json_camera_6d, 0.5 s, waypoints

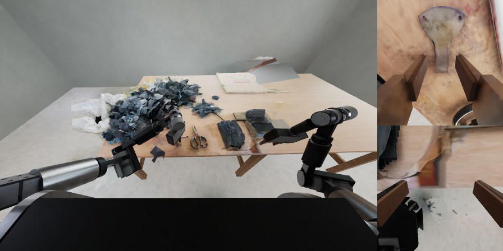R 481 110 641, -1 46 89, 100 2 0, 74. L -74 123 740, 0 66 75, 48 -66 58, 32. Base. Camera 656, 0 -67 -75
{"right": {"position": [0.481, 0.110, 0.641], "rotation": [0.018, -0.885, 0.465, 1.000, 0.021, 0.001], "gripper": 0.074}, "left": {"position": [-0.074, 0.123, 0.740], "rotation": [-0.878, -0.355, 0.320, 0.478, -0.659, 0.581], "gripper": 0.032}, "base": [0.000, 0.000, 0.000]}

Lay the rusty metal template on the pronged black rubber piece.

{"right": {"position": [0.482, 0.110, 0.640], "rotation": [0.018, -0.885, 0.465, 1.000, 0.021, 0.000], "gripper": 0.074}, "left": {"position": [-0.074, 0.128, 0.747], "rotation": [-0.880, -0.354, 0.318, 0.475, -0.660, 0.582], "gripper": 0.032}, "base": [0.000, 0.000, 0.000]}
